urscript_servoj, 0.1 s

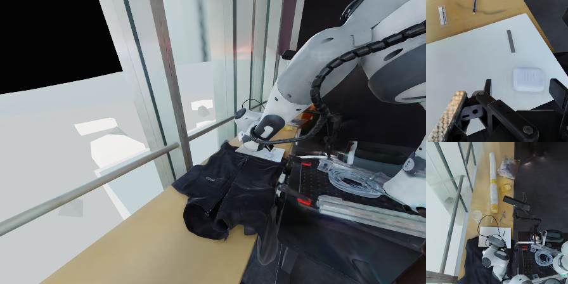R joints 59 66 -58 -119 27 138 -83, 507 -138 79, -20 -62 -76, -95 31 1, 78. Camera 305 591 467, 60 -68 -42, -77 -63 -8
servoj([1.0385, 1.1517, -1.0144, -2.0812, 0.4708, 2.4145, -1.4542])
rq_move(27)

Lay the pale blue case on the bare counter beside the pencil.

servoj([1.0523, 1.1455, -1.0178, -2.0879, 0.4738, 2.4042, -1.4452])
rq_move(29)
